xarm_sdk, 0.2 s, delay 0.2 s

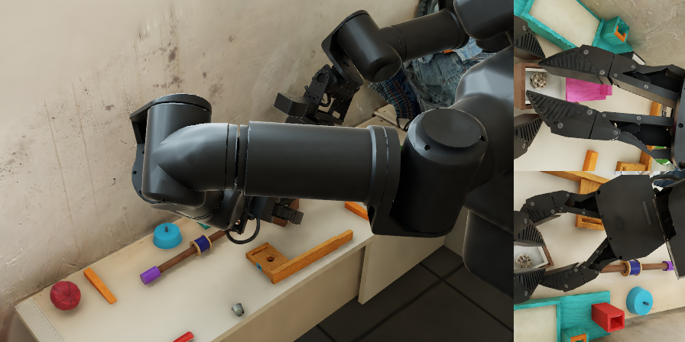R 424 82 57, 0 51 -86, 100 0 0, 27. L 418 86 20, 26 -66 -71, -93 -37 0, 66. Camera -318 775 904, 60 -51 -61, -65 -76 0
right.set_servo_cartesian([423.5, 82.2, 57.0, 180.0, -30.5, 89.9])
right.set_gripper_position(212)
left.set_servo_cartesian([418.3, 85.7, 20.0, 179.7, -45.1, -68.3])
left.set_gripper_position(521)

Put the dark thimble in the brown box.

right.set_servo_cartesian([422.2, 80.4, 90.4, 180.0, -30.4, 89.8])
right.set_gripper_position(208)
left.set_servo_cartesian([408.3, 110.8, 63.3, 179.9, -45.1, -68.4])
left.set_gripper_position(530)
